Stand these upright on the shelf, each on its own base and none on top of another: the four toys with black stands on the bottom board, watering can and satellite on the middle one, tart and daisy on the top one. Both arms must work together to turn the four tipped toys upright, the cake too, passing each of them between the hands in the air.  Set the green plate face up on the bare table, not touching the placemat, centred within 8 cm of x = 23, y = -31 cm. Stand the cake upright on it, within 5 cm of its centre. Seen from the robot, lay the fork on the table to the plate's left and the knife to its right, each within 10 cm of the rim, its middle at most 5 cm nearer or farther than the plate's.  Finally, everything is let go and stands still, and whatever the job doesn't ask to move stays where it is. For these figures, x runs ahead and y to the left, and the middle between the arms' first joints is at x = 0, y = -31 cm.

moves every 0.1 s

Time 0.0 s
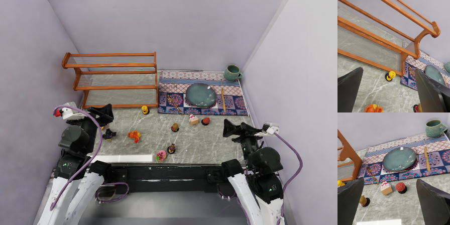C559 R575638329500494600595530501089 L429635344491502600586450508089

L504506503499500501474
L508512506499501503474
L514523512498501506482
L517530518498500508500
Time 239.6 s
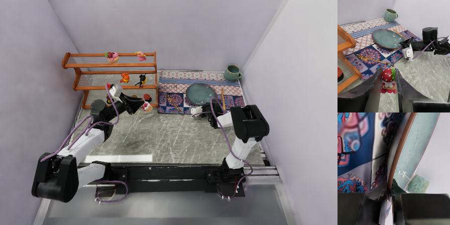C559 R566706396474556579483417553007 L471648365578492562557470424022

R494459490508500502494
R486460483510499502494
R478460479511498502494
R472464474512497503494
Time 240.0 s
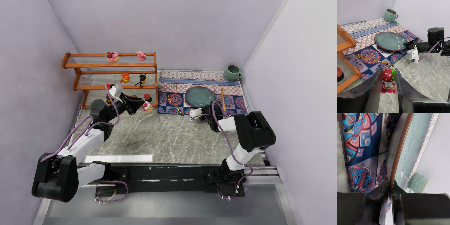C559 R564703390474557578483418555007 L471648365578492562557470424022

R470467473512497503494
R474468479513499503494
R475468480513500503494
R475469479513500503494
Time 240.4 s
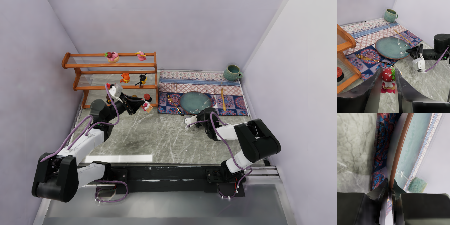C559 R553702377471558576480419555007 L471648365578492562557470424022

R477469480513500504494
R476470478513500504494
R475470478513501505494
R478470481512502505494
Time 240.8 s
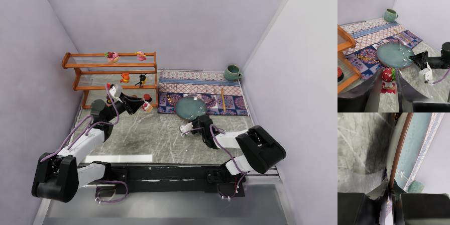C559 R546702367469558575477419553007 L471648365578492562557470424022

R477470479512503506494
R478471479512504506494
R480472480512505506494
R479472479512505507494
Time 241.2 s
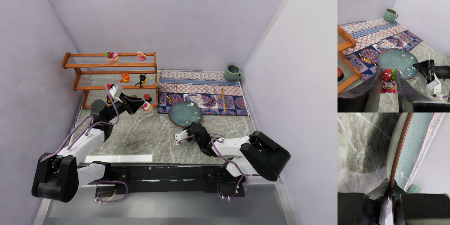C559 R538702357466558574474419552007 L471648365578492562557470424022

R480473479511505507494
R483474481511506507494
R482474479511507507494
R482474478510508508494
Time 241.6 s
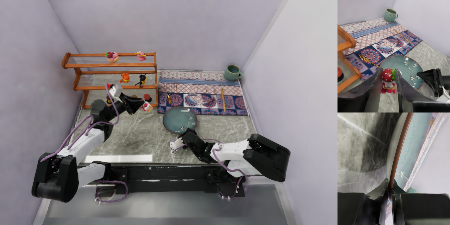C559 R529702345463558573471418550007 L471648365578492562557470424022

R483474481510508508494
R481473481510508509494
R478472481510509509494
R477472483510509509494
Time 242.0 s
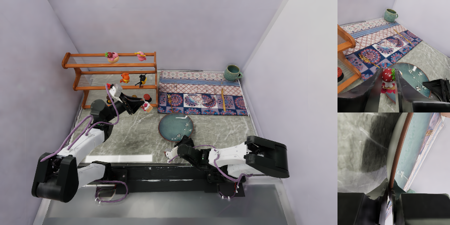C559 R522702334460558571468419549007 L471648365578492562557470424022

R475472482510510509494
R476473481510511510494
R480473484510511509494
R480476482510511508494
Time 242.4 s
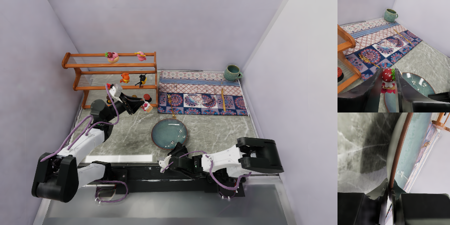C559 R514702323458558569469419549007 L471648365578492562557470424022

R482479484510511508494
R488478492511511507494
R492483497511510506494
R496488501510510505494
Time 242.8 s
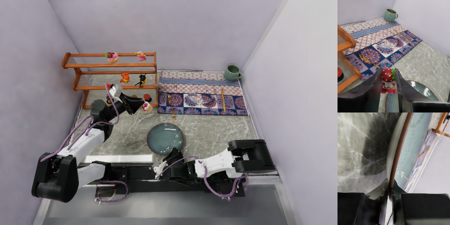C559 R508703317458558570471418550007 L471648365578492562557470424022

R498494505510510504494
R500497506509508503494
R502500507507506503494
R503501507505505502494
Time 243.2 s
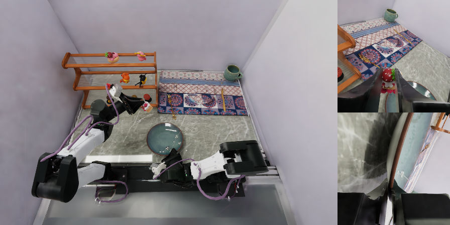C559 R507705317460555573475416549007 L471648365578492562557470424022

R503502507503504500494
R504503506502504499494
R504505505501503499494
R504506504500503498494
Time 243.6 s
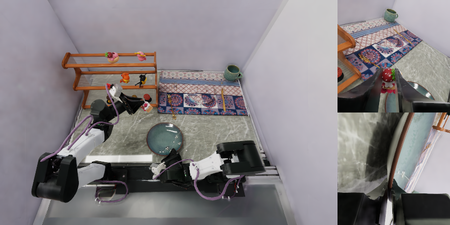C559 R507706317460555574475416549007 L471648365578492562557470424022

R503506504
R503505504
R503503504
R503502504
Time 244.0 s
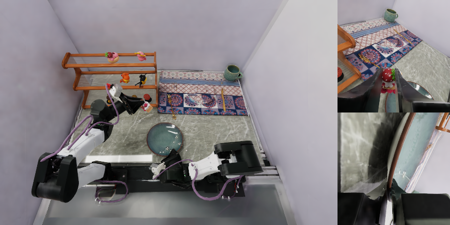C559 R507707317461555574474417549007 L471648365578492562557470424022

R503501504
R503501504
R503501504
R503501504
R503501504
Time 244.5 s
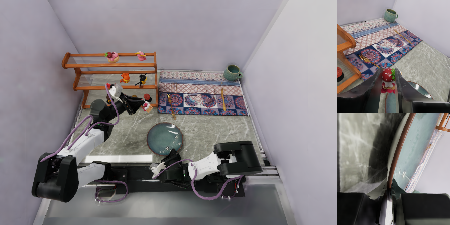C559 R507707317461555574475417549007 L471648365578492562557470424022

R503501503
R503501502
R503500501
R503500501
R503500501
R503500501
R502500500
R502500500
R502500500
R502500500
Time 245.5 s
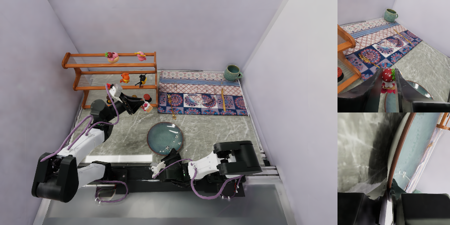C559 R507708318462555574476417549007 L471648365578492562557470424022

R502500500
hold
hold
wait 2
R500500500499499500522
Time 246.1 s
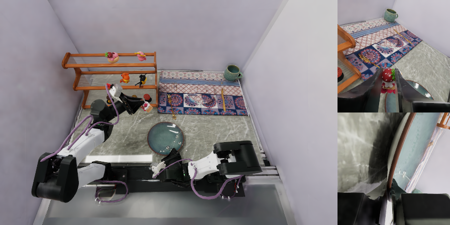C559 R508708318463555575475417549008 L471648365578492562557470424022

R500500500499499500522
R500500499499499500520
R498499499
R498499498
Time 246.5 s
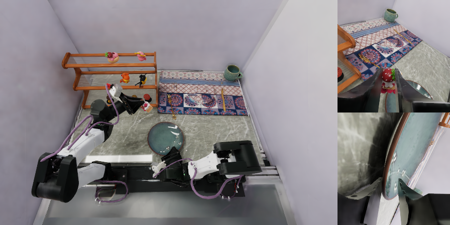C559 R508708318464556575474417550029 L471648365578492562557470424022

R498499498
R498499498
R499497496 L507507495500501503490
R500495493 L514515490500501506490
R503493490 L523524484500502510490
R506493489 L528531480500502513490
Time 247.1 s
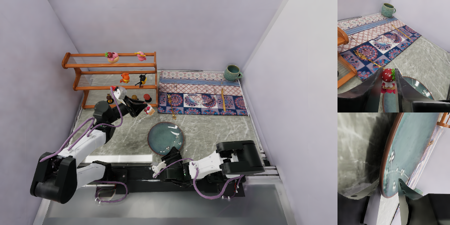C559 R508707318463556574475417550029 L475651363580495560556472422022

R506493486 L527532480501500515490
R506495490 L515524488502498512490
R507492489 L514525490502497512490
R507489488 L516527489502497513490
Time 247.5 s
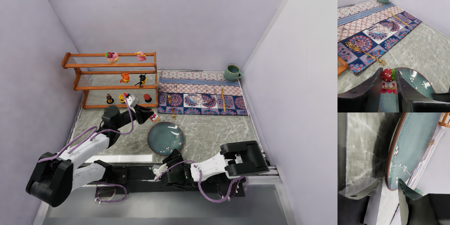C559 R510706314463558573474418551029 L484660356582505557557479420022

R508484484 L522531485502498515490
R504485489502502501500 L517524487502499512490
R503485491503502501500 L514526490502498512490
R503486494503503501500 L515530491501497513490
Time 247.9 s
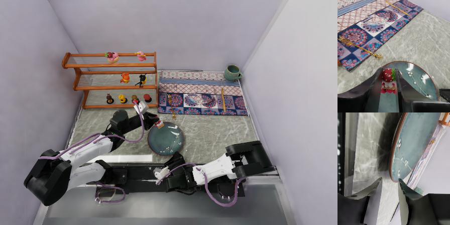C559 R512704310463559572473419552029 L491667351582513555557486419022

R504485492504502501500 L522535486501498515490
R501486493503502502500 L518528488501499513490
R499487497503502502500 L514526491502498513490
R499490500503502502500 L511523494503497512490
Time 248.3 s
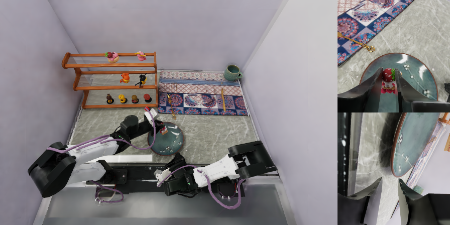C559 R514702308464559572472419552029 L498676346581523554556493418022

R498490500504502502500 L514523492502497511490
R497490500504501503500 L515521490502499510490
R496490500504501503500 L512514495503498508490
R496492500503501502500 L507506500503498505490
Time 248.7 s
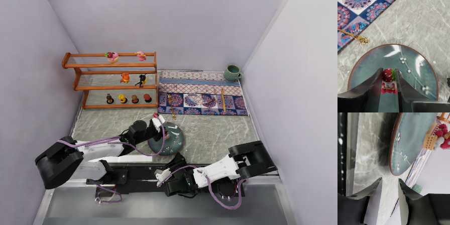C559 R514701308464557573474418551029 L502684341579532552556497417022

R496494500 L507502501504498504490
R498497500 L508499501504499503490
L510499500504499503490
R501502500 L510498500503500502490
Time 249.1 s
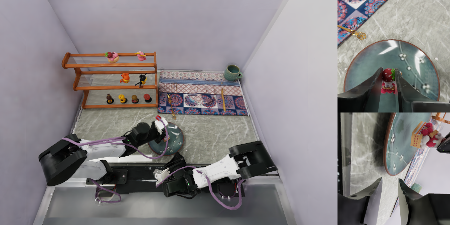C559 R513699308463556575476417550029 L503687340578535553556500417022

R501502500 L511495501504500502490
R501502500 L511494501504500501490
R501502500 L512493501504500501490
L511491503504500500490
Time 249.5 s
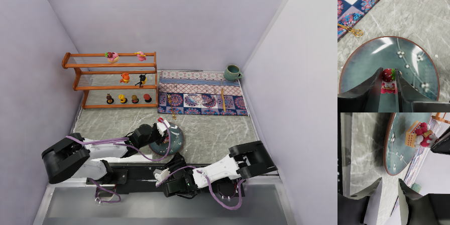C559 R513699308463556575475417550029 L504690338576538552556502417022

R501502500 L509488505504499499490
L508487505504499498490
L508487505504500498490
L508487504504500498490
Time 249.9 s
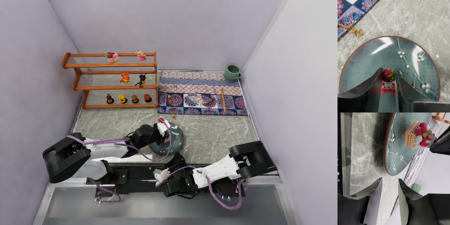C559 R513699308463556575475417550029 L504690339576538553556503417022

L508487504503500498490
L508488504503500498490
L505492503
L501498501
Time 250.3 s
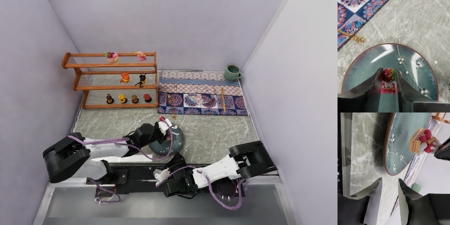C559 R513699308463556575475417550029 L506687340577535554556504417022

hold
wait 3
L500505499
L500509499
L500512499
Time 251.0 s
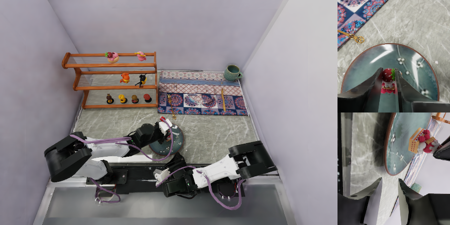C559 R513700308463556575475417550029 L507687340576535554556504417022

L499513499
L497512498
L496513498
L495511497
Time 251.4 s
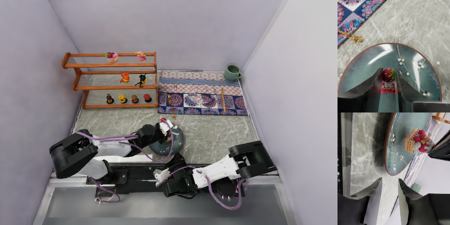C559 R513700308463556575475417550029 L507690340577535554556504417022

L496511497
L495511497
L495510497
L495510497
